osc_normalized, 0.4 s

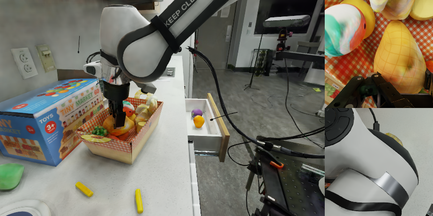R 698 96 252, 21 0 -98, -74 66 -15, 56. Camera 375 451 546, 34 -82 -46, -93 -38 -2

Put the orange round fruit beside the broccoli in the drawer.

[-0.031, -0.004, 0.083, 0.000, 0.000, 0.000, 0.64]
